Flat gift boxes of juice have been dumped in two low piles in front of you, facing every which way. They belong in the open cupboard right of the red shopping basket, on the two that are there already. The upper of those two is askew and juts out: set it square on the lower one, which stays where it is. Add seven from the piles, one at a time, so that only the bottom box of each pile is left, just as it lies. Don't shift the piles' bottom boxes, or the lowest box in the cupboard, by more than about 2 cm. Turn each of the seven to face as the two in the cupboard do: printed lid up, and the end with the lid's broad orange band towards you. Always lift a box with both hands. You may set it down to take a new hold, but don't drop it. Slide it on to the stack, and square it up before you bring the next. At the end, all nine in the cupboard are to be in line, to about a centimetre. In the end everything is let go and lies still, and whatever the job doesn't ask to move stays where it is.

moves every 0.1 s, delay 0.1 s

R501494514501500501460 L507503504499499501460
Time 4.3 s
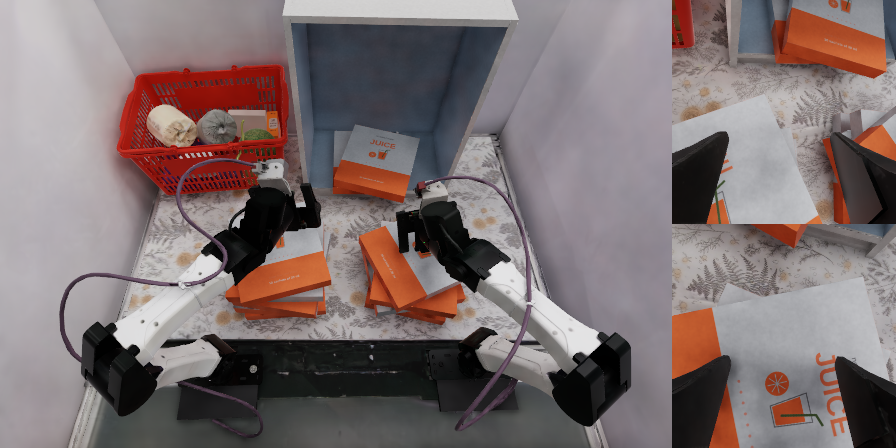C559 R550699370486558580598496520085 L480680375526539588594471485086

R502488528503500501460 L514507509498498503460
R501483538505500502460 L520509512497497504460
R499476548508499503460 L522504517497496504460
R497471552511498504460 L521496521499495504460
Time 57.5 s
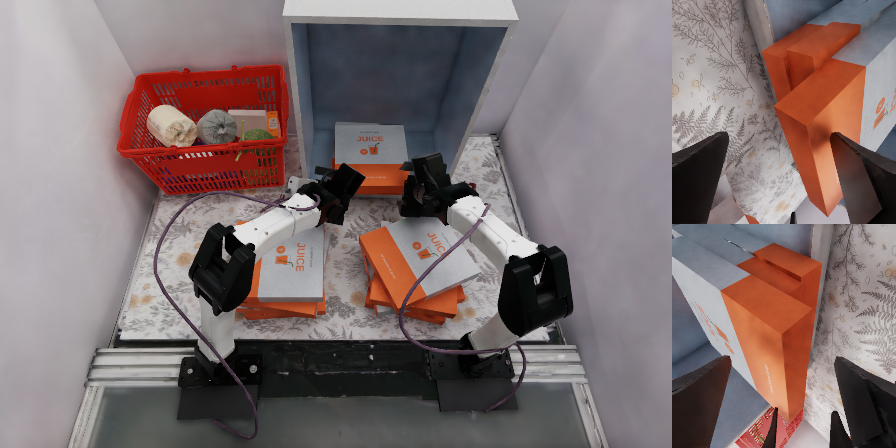C559 R546702405502572570496570428084 L502705401491569572520430569085

R506504490498502498500 L503486498502500496500
R504503493 L502496499
R501502496 L501504500
R500503498 L500506500
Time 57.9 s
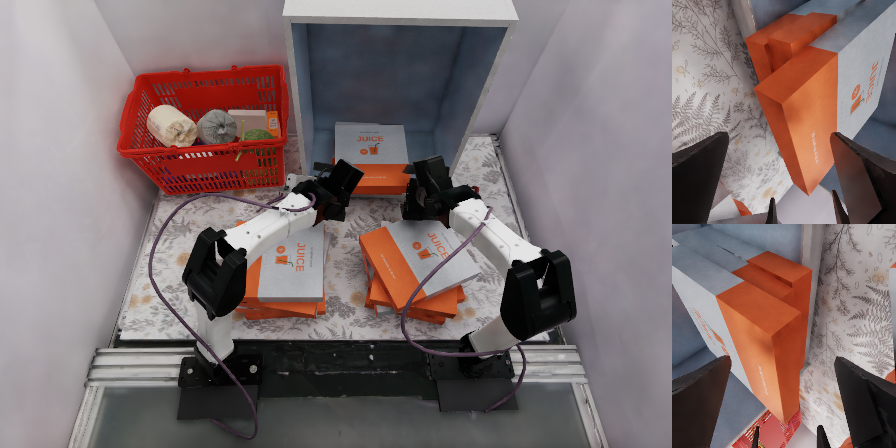C559 R547702402504573569495569427084 L503700401494567574516428567085

R499502499 L500506500
L500506500
L499506500
L499506500
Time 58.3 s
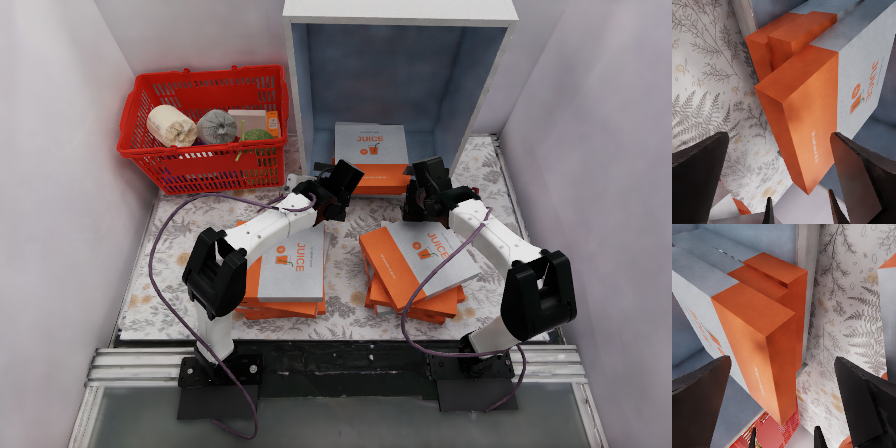C559 R547703402504573568496568427084 L503700401495567574516428567085

L499506500
L499506500
L499506500
R499500501500500500460 L499506500499500501460
R499500501500499500460 L499505500499500501460
R500500501500500500460 L499505500499500501460
R500499501500500500470 L499505500499500501469
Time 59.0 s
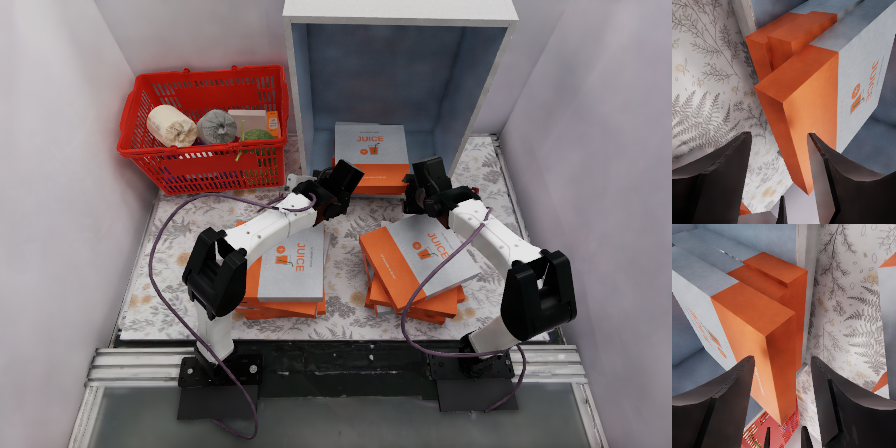C559 R547703402504573568496568427042 L503700401495567574516428567042

R500500501500500500474 L500505500499500501474
R500500501500500500486 L500504500499500501487
L499503500
hold
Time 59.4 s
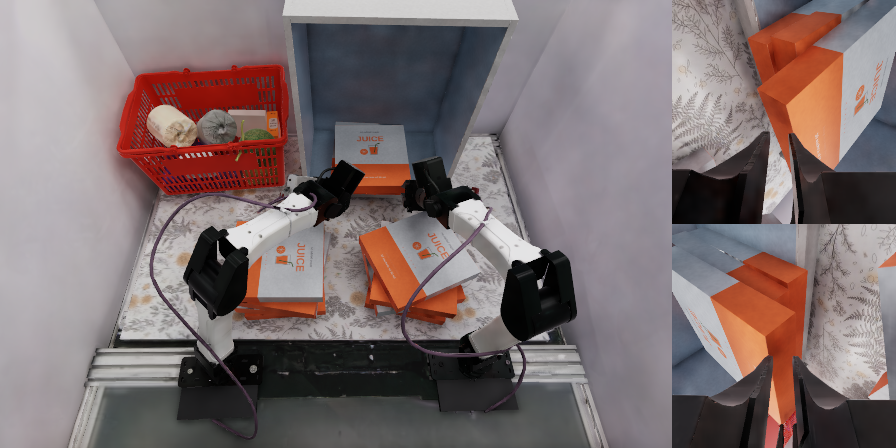C559 R547703402504573568496568427016 L504702401494568573517428568017

hold
R499502499502500501500 L497508496501500501500
R498503498503500501500 L496515494501501502500
R498504497504500502500 L495517492
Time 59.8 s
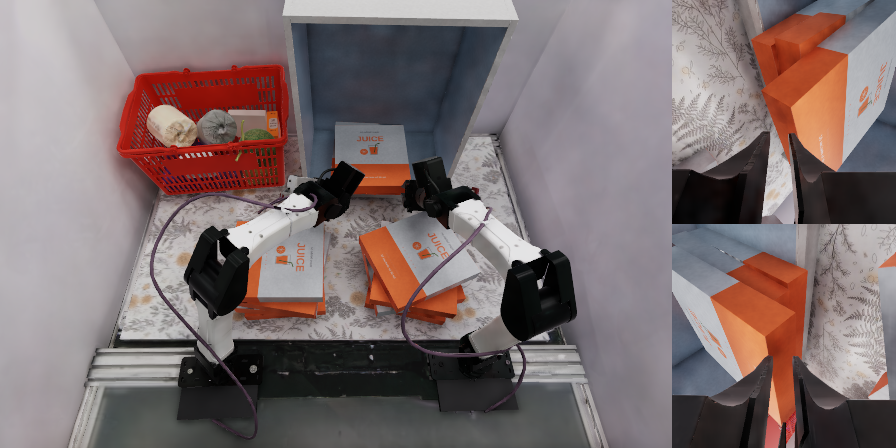C559 R547704402504573568496568427016 L502706399492570571518431570017

R498504496504500502500 L498506495504501500500
R499501496505500502500 L501495498506501499500
R499499498505500501500 L502487501507501498500
R500498501503500501500 L503479505507501497500
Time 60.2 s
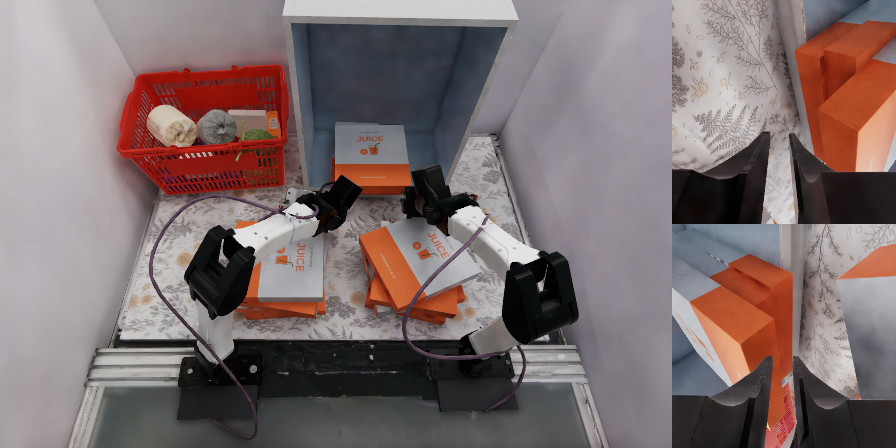C559 R547708400504573568496568427016 L501714397491571569521433571017

R500497504 L502475509507500496500
R501498505501501500500 L502473511506500496500
R501500506500501499500 L502472513506499496500
R502501507 L504470514505499495500
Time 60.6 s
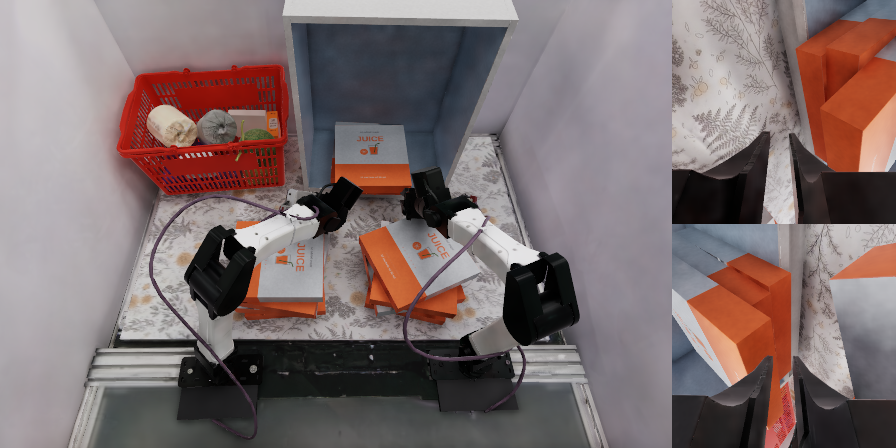C559 R547708400503572569496569428016 L502714397492571570520432571017

R502501507 L504472513505499496500
R502501507 L501478511504499497500
R502499507 L499486507502500498500
R502499506 L498488506
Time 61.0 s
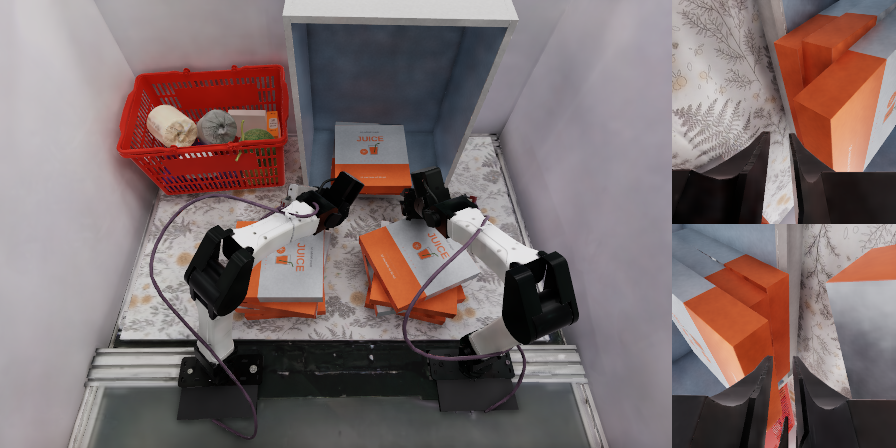C559 R547708400504573568496568427016 L503710399494569572518430569017

R502499507 L498488506
R502498506 L499488505
R501498506 L500488505
R501496505 L501490503
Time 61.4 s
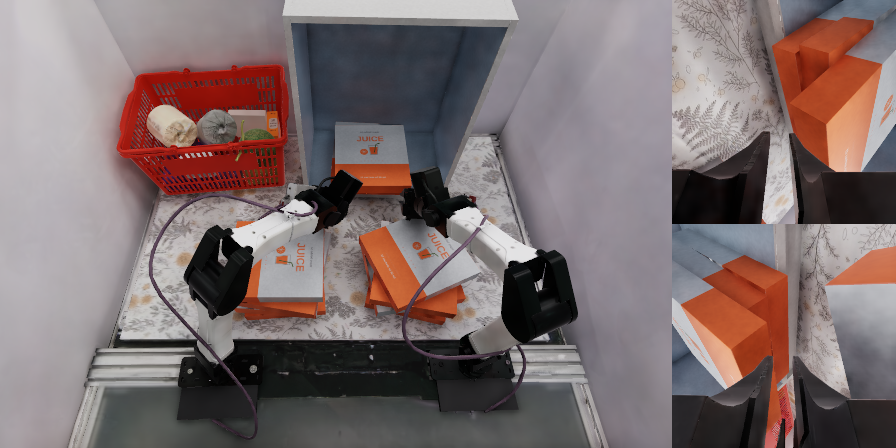C559 R547709400504573568496568427016 L502708400494569572517429569017

R500497503 L501493501
R500498502 L500497500
R501500501 L500497500
L499497500
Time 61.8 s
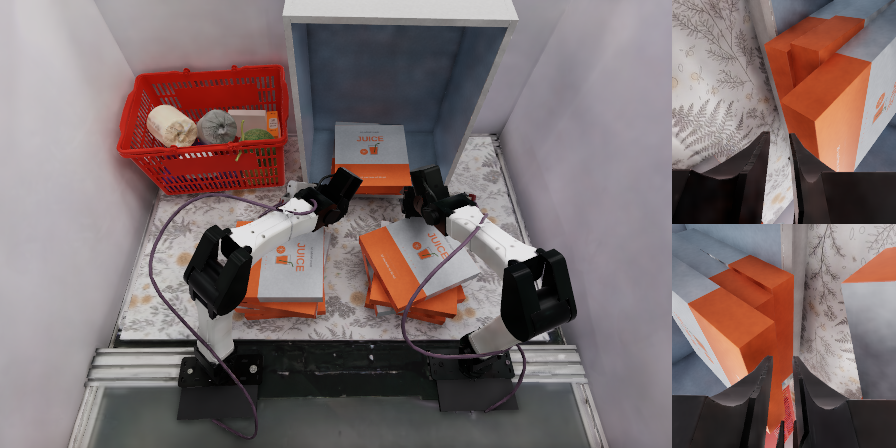C559 R547708401504573569496569428016 L503707400494569573518429568017

L499497500
L500497500
L500497500
L500497500
L500497500
L500497500
L500497500
R499501507 L500497508502500500500
R499501514499500500500 L500497516502501500500
R499503519498502500500 L498497524
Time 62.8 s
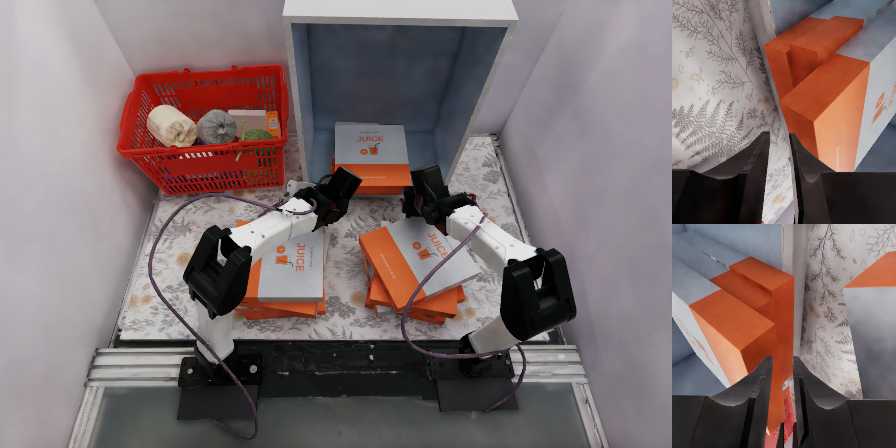C559 R547709403505573568496569427016 L502706401494568573518429568017

R498503518497503500500 L497500528
R499506512496503499500 L499509524
R499505510497502500500 L501517519498501501500
R499503508 L503520514
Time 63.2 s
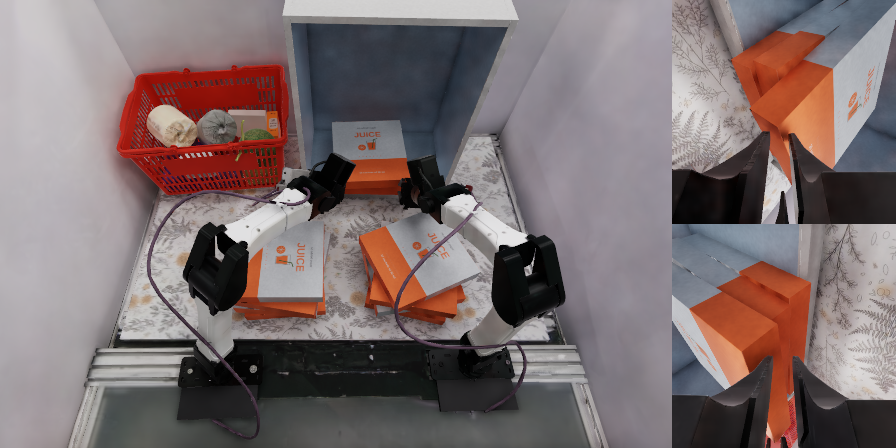C559 R546708408506574567496568426016 L500702408495566575516427566017

R498502509 L504518512498501500500
R497501509500501501500 L502518512
R497501509 L502518511
R496500509 L502517512498500500500
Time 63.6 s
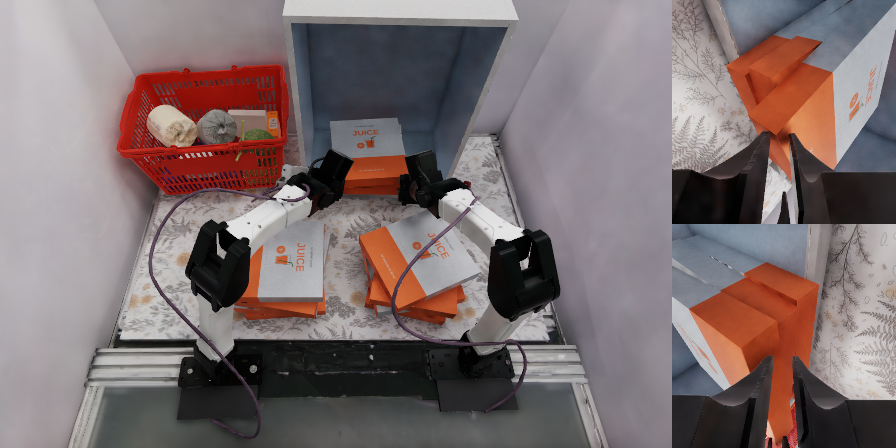C559 R546708410506574567496567426016 L500702410496566575516427566017

R496499510501501502500 L502517513
R496499509 L502518512
R497499506 L502518509
R498498504 L502519507
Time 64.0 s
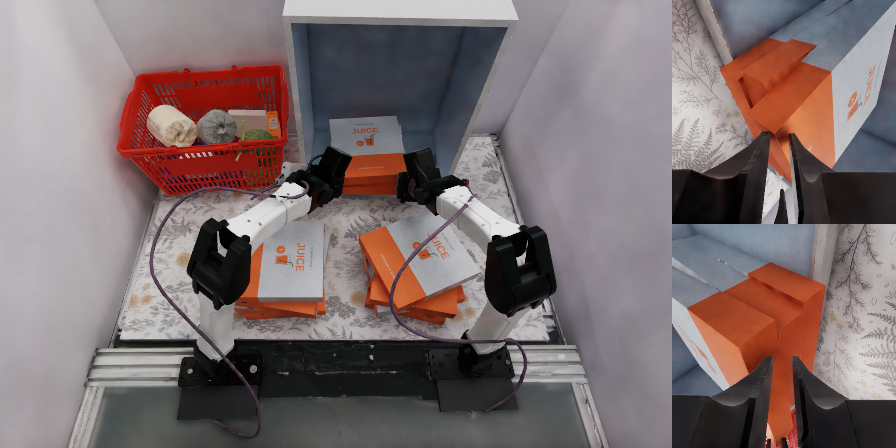C559 R545709412506574567496567426016 L500702412496566575515427566017

R498498503 L502519506
R498498503 L503518506
R498498503 L502518506
R498498503 L502517505
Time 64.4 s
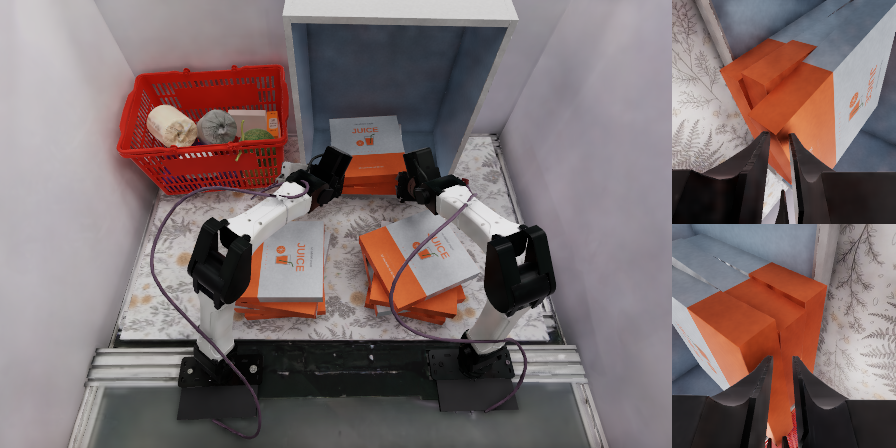C559 R545708413506574567496568426016 L500702413497566575515427566017

R499499501 L501517503
L500516502
L499516500
L499516499497500501500
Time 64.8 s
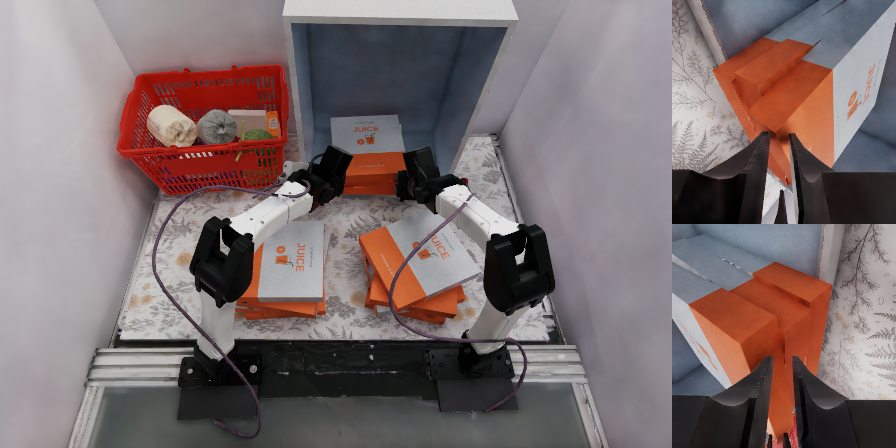C559 R545708413506573568495568427016 L501702414497566575515426565017

L498516499497500501500
L498516499497500501500
L498516498497500501500
L498516498497500501500
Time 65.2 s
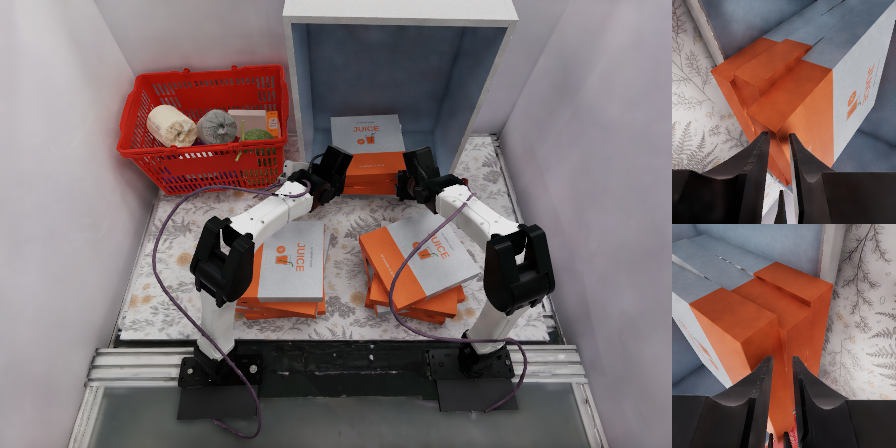C559 R545708414506573568494568427016 L501702414497565576515425565017

L498516498497500502500
L498516497496500502500
L497516497496500502500
L497516496496500502500
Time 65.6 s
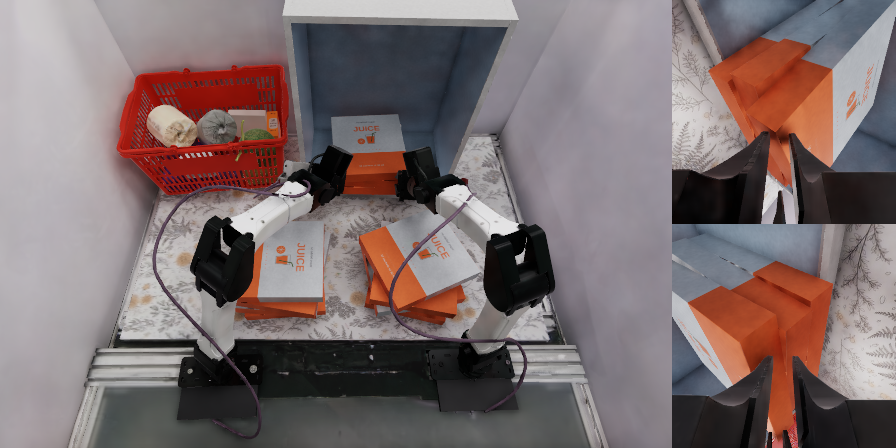C559 R545708413506573568494568427016 L501702414498565576514425565017

R500488498501500500484 L495508493495500503484
R501475498503500501484 L493499490494500503484
R501466497503500501491 L493491490494500503486
R501458498503500501500 L492486488494500504495
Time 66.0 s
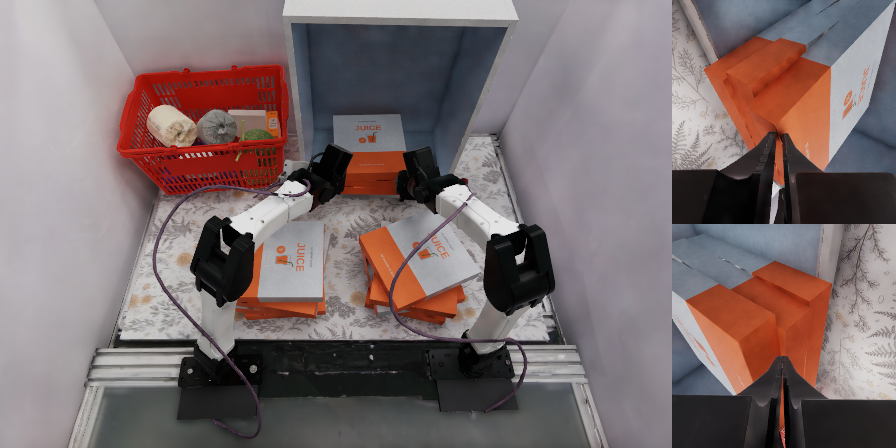C559 R545707413506574568494568427000 L501701415498565576514425565000

R499457492503499501500 L495478483496499503500
R497463486 L497469478499499502500
R497472478 L498465475501498501500
R498475476 L496461473502497500500
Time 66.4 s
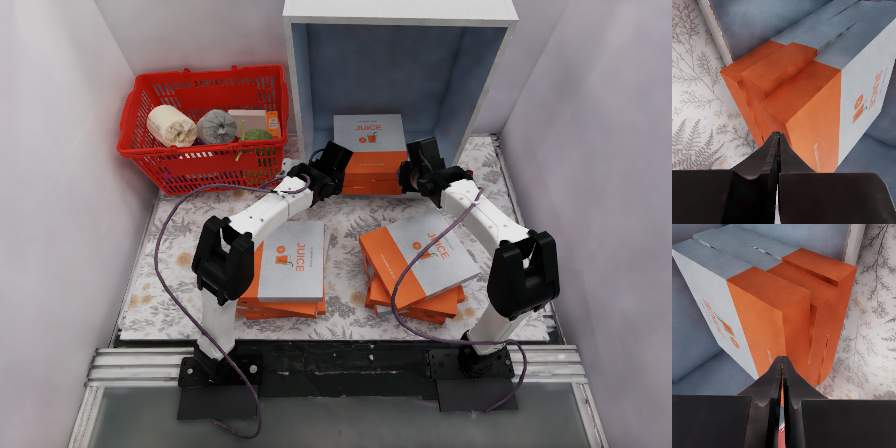C559 R545697412505572569493570429000 L499702412494570571517431570000

R496479477500495496500 L496462471502501503500
R497483478500491492500 L493464471502504505500
R495491483501486489500 L495464478505510506500
R493500486501480486500 L498467483506515508500
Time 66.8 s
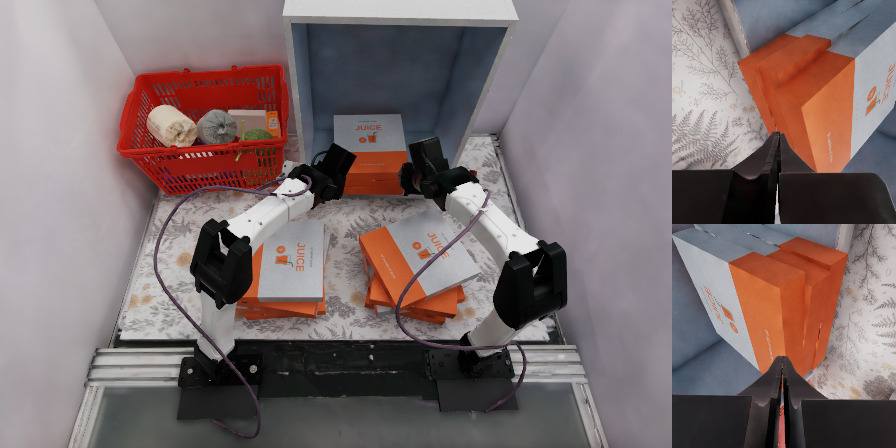C559 R544693408504572569497570428000 L499700408494571570521433571000

R491503487501477483500 L499473484505518511500
R491506486501475481500 L500474486505519511500
R493505487502475480500 L501476484505520512500
R494504487503474480500 L500476484505521513500
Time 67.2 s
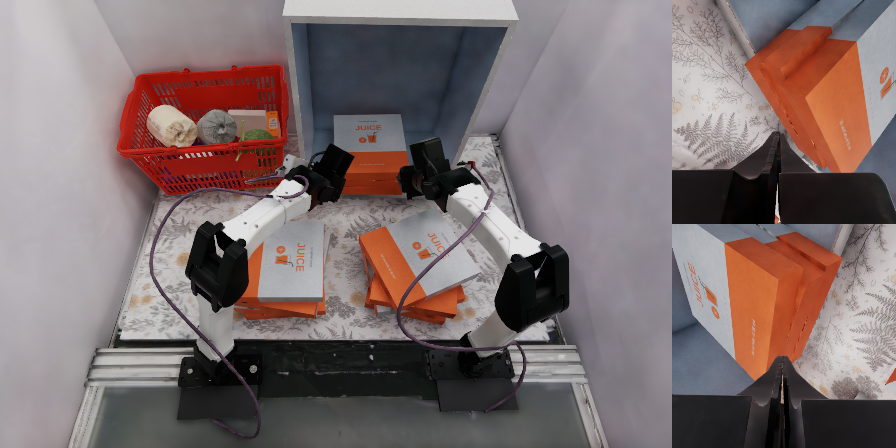C559 R543694406501572570519568429000 L499701405496571570539436567000

R494503488503474480500 L501475484506521513500
R495502489504474480500 L502474485506522513500
R495503491504475479500 L503476484506522513500
R496504491504475479500 L505476484506522513500
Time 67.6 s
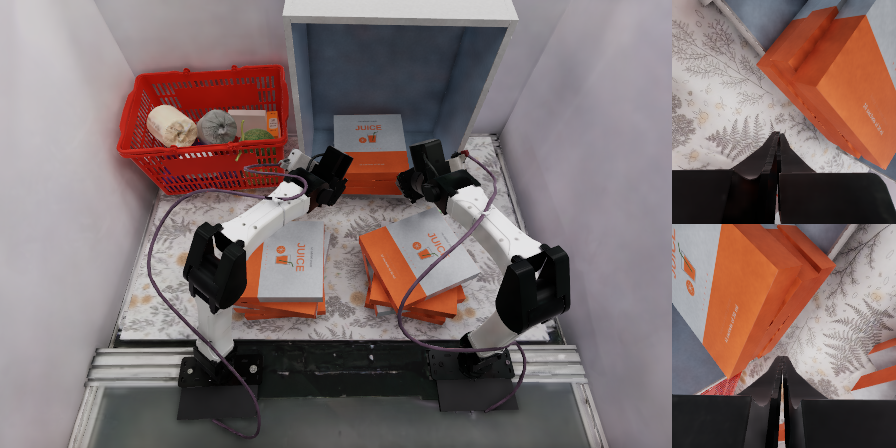C559 R542696404498571570545564437000 L499702403499571570559444558000

R496505492504475479500 L506478485506522513500
R496507493504475479500 L506479487506522513500
R496510495504475479500 L508484488506522513500
R497513497503475479500 L510489489505522514500
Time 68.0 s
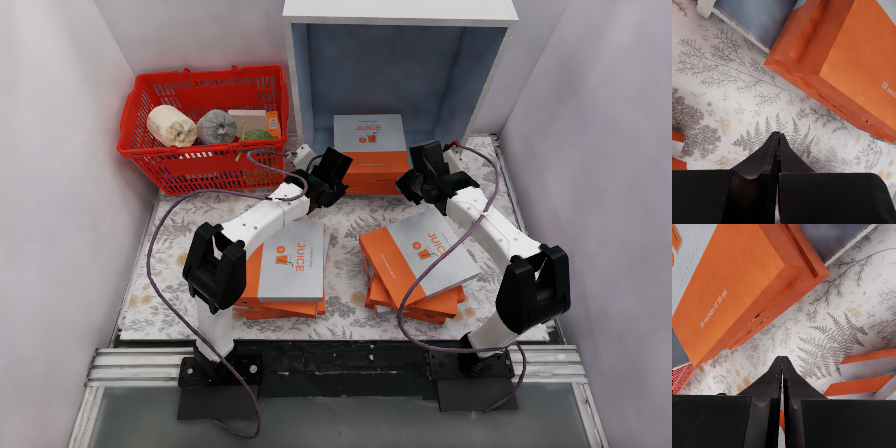C559 R542698403496570571567555450000 L499704402501571570577454545000

R498514499503475479500 L512486491506522514500
R499515501503475478500 L514481494507522513500
R500517502503475478500 L515479497508522513500
R501518503503475478500 L516478500508522512500
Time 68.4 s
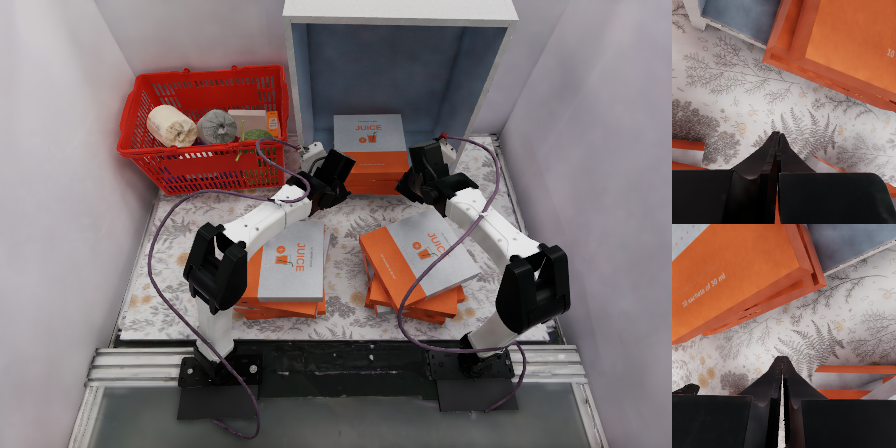C559 R542699403492568573586541471000 L500705400505570571591468526000

R502518504503476478500 L517478501508522513500
R502516505503476478500 L518477501508522512500
R503514506504476478500 L518478501508522513500
R503514507504476478500 L517479500508522513500
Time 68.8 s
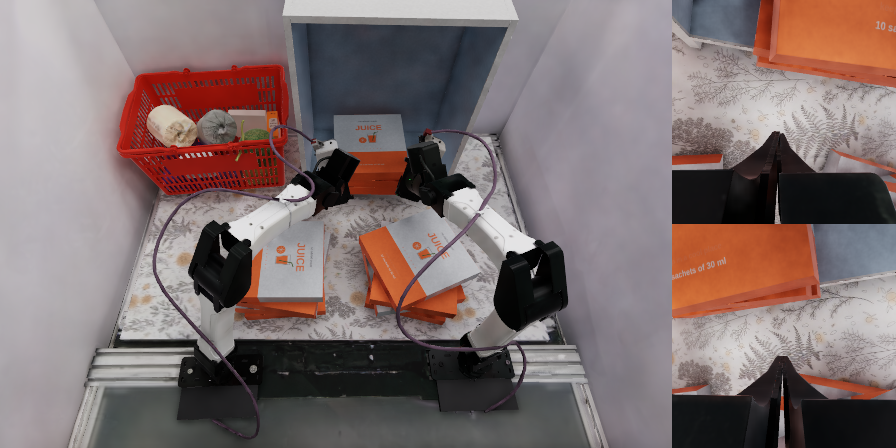C559 R543702404489568573596527489000 L502706401508570571597480510000

R503512508504477478500 L517480502508521513500
R504512510505477478500 L517480503509521513500
R502508515505482483500 L513481509508517509500
R500503520505487488500 L509481512507512505500
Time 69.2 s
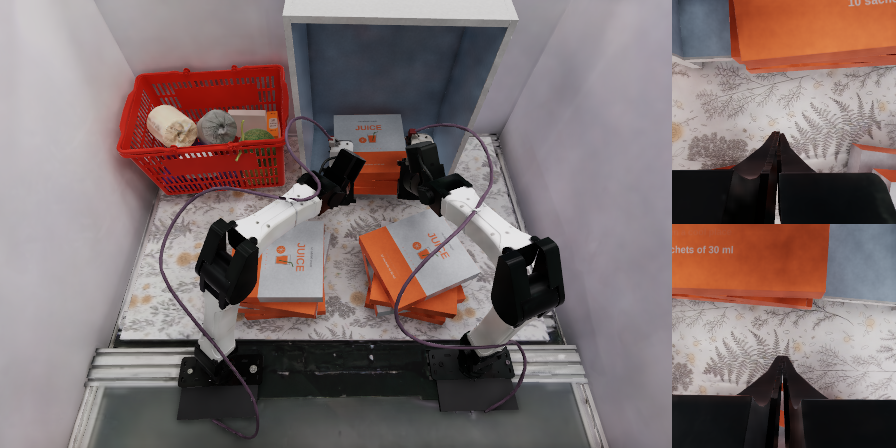C559 R544704406487567573599507512000 L504709402510570571599497489000

R498500521505491493500 L506481515507507501500
R495495521506493496500 L505479513507505499500
R496494518505496498500 L503478513506503497500
R497495516504498499500 L504477512506502496500
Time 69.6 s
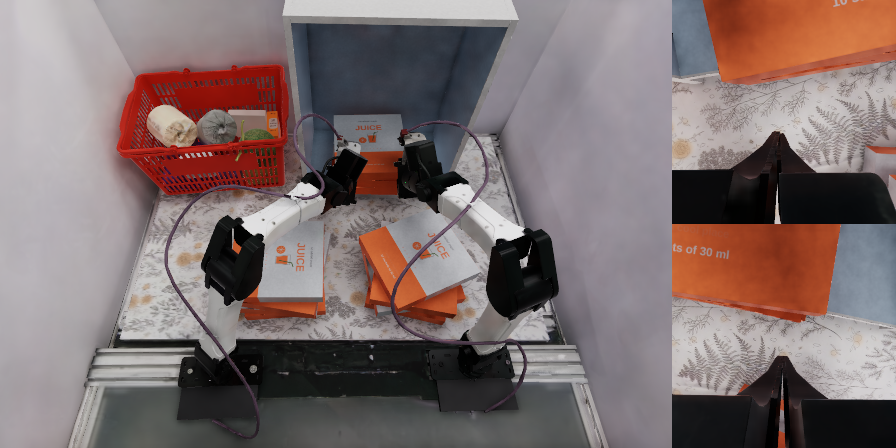C559 R544706409486567573598501517000 L504711405511570570599501483000

R498499514502500499500 L506477511506501496500
R500502513 L507478510506501496500
R501503512501501499500 L507479510505501496500
R501502511 L506478509505501495500
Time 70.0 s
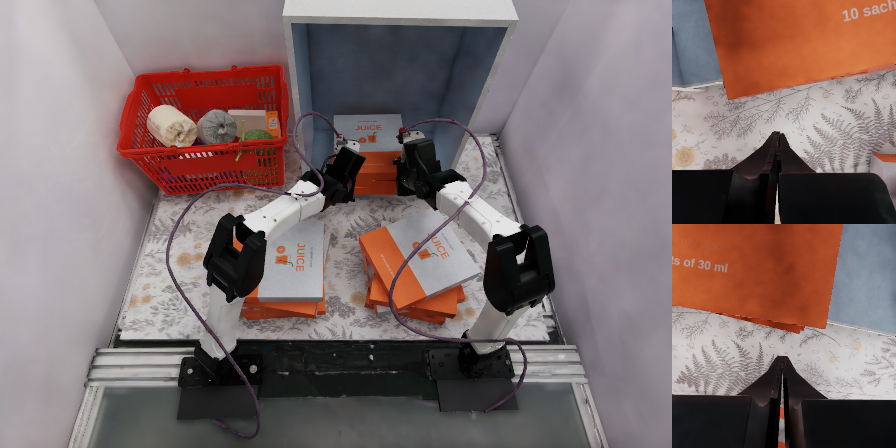C559 R544708411487568572599501517000 L504712407511570570598502483000

R500499510 L506476508505501495500
R499496509 L506474505506501495500
R498494509 L508473503506501495500
R498494509 L508473503506501495500
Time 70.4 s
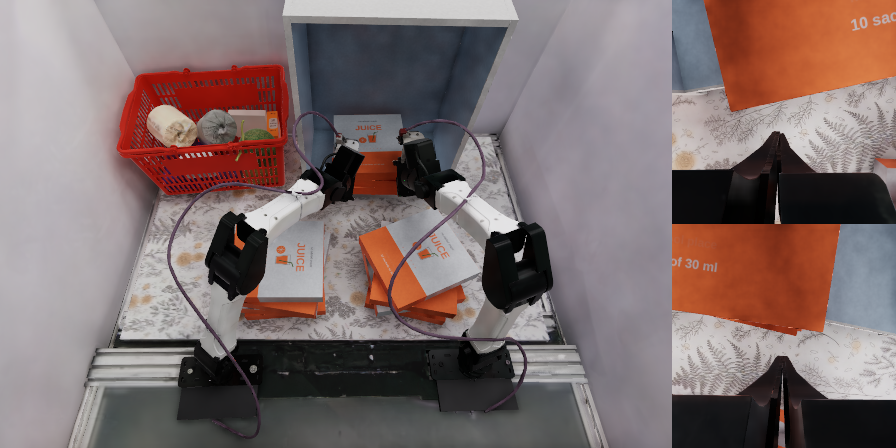C559 R545709411487569572599501517000 L504713409511570570598502483000

R498494508 L508474502506501496500
R499495507 L507475502505501496500
R500497505 L506477501505501496500
R500499503 L504481500504501497500
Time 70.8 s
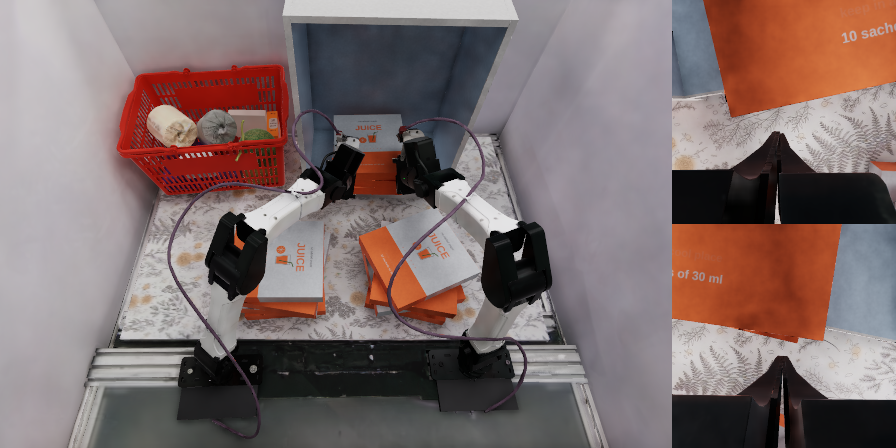C559 R544708413487567573599501517000 L505710410512568572598500483000

L502485498503500498500
L501488498
L500493498
L500498498
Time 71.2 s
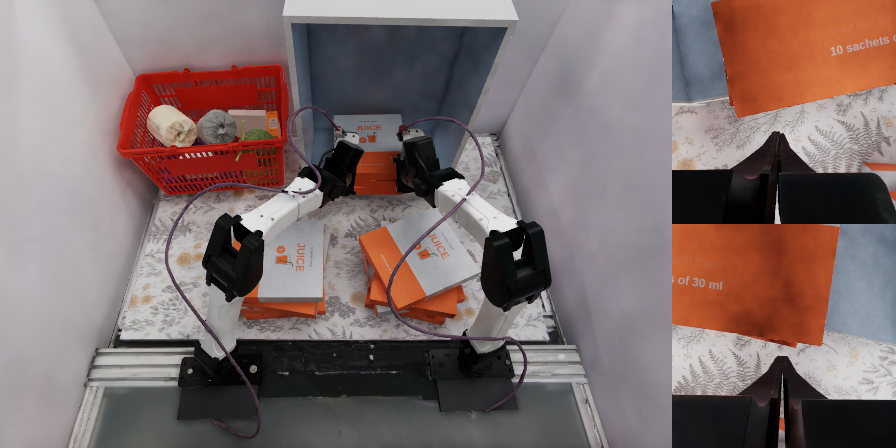C559 R544707414487566574599500517000 L505706410514566574598498482000

L500503498
L500504499
L499504499
L499504500
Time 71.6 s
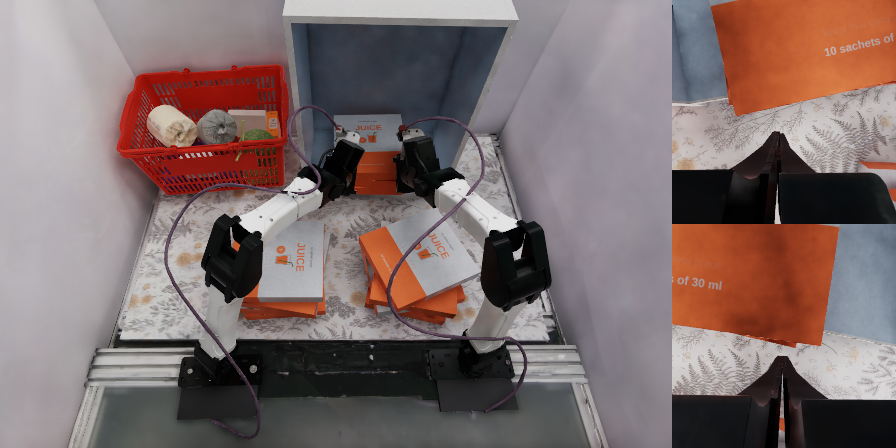C559 R544707414488566574599500517000 L505706410515566574598498482000

L498504500
L498504500
L498504500
L498504500
L498503500
R500502499498500500500 L496507504497500502500
R501503499497500499500 L493510507495500503500
R501503499497500499500 L494510508495500503500
R499502500 L495511510496501503500
R498502501 L493515510496501503500
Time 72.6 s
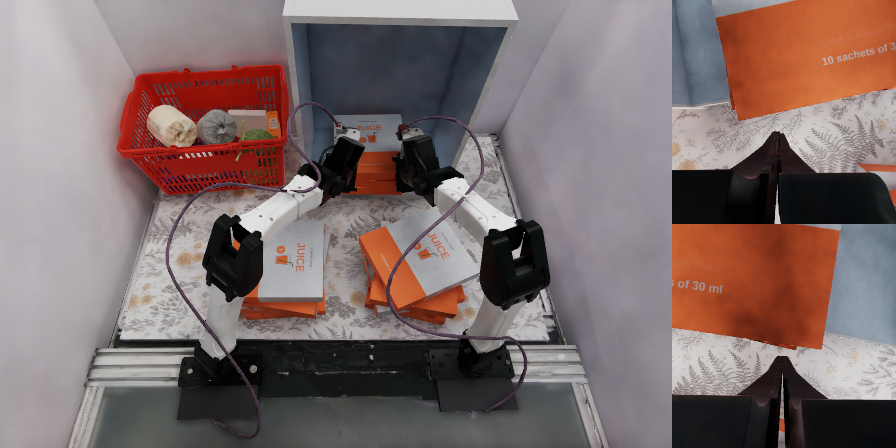C559 R544708414488567573599500517000 L505703412514565575599498483000

R497501502499500500500 L494515510496501502500
R497501502 L496512511497501501500
R498501502 L497510511498502501500
R497500503 L498509511
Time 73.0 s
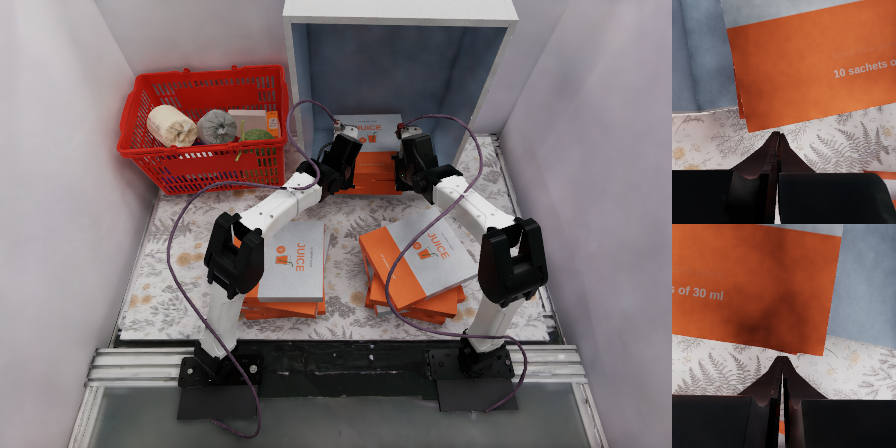C559 R544708416488567573599500517000 L504704414513565575599499484000

R497499503 L498510510498502501500
L499510509498502500500
L499512507497502501500
R499502498 L499512506497502501500
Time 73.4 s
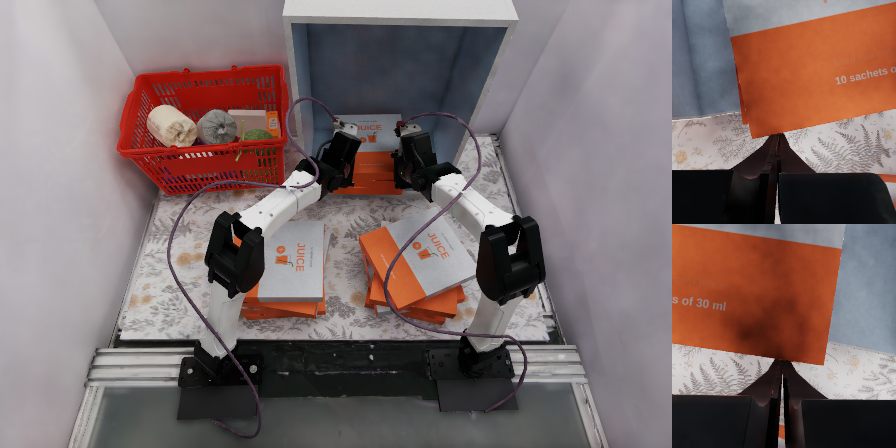C559 R543707417488567574599500516000 L504704415514565575599499483000

R499501498 L499512507
R499501498 L499512507
R499501498 L499512507
R499501498 L499511506
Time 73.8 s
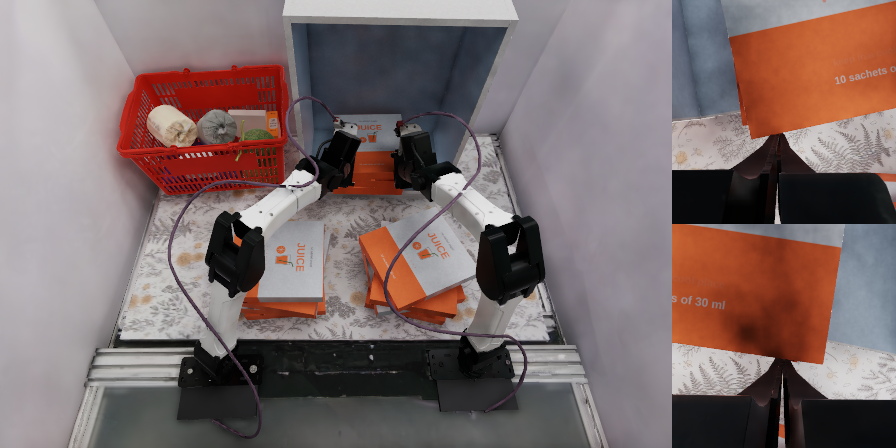C559 R544707417488567573599499516000 L504704415515566574598498482000

R499501498 L498510504
L498507502
hold
L501497500
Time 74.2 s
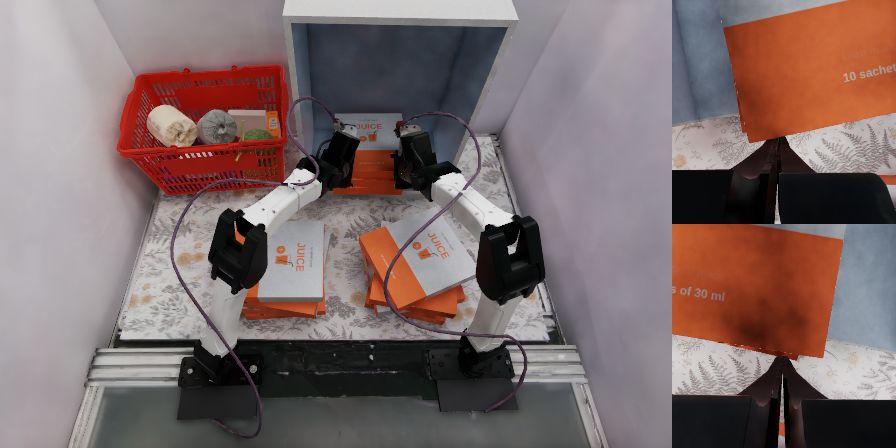C559 R543707416488568573599499516000 L503707416514568572598499481000

L501497500
L501497500
L501497500
L500497500
L500497500
L501497500
L501497500
L500497500
R502499489 L500495489501498499500
R503498477 L500492477501497500500
R496497473499498503500 L502485471502497495500
R487489474500497508500 L505475468502498489500
